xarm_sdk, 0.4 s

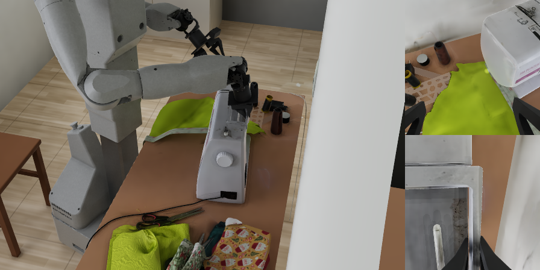R 608 49 284, 10 24 -96, 87 44 21, 11. L 356 239 319, 77 0 -63, 0 -100 1, 89. Base. Camera 1283 -1220 1347, -44 64 -63, 83 56 0
right.set_servo_cartesian([608.4, 48.7, 284.2, 168.0, -9.6, 118.8])
right.set_gripper_position(101)
left.set_servo_cartesian([356.1, 239.3, 318.9, 179.4, -50.7, 0.7])
left.set_gripper_position(844)
base.move(0.0, 0.0, 0.0)

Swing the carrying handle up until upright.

right.set_servo_cartesian([608.1, 49.0, 293.7, 160.4, -9.5, 120.2])
right.set_gripper_position(32)
base.move(0.0, 0.0, -0.1)
